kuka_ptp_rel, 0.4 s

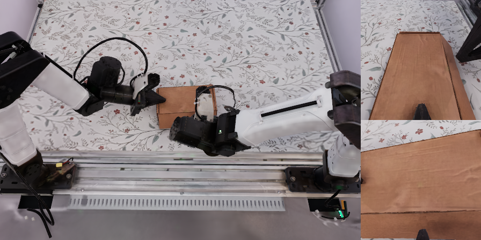R joints 81 107 59 -17 40 72, 169 -33 56, 69 21 -69, 8 -97 -22, 0. L joints -40 108 32 46 41 20, 230 62 63, 8 -92 -37, -100 -9 0, 0. Camera -179 13 750, 45 -1 -90, 1 -100 2

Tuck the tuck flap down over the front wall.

R: PTP_REL {A1 1.14, A2 2.81, A3 -1.33, A4 5.33, A5 5.87, A6 -0.11}
L: PTP_REL {A1 -0.10, A2 -0.13, A3 -0.13, A4 0.03, A5 -0.09, A6 -0.07}
